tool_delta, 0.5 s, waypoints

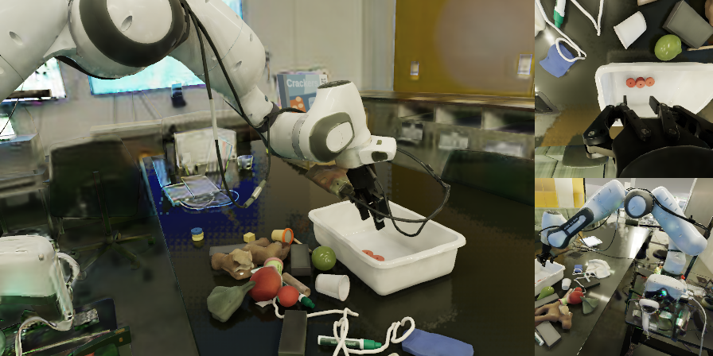R 228 364 777, 29 95 15, -36 -3 93, 53. Camera 528, -2 30 95, 100 7 0

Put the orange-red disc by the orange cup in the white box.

R498500501500500500499
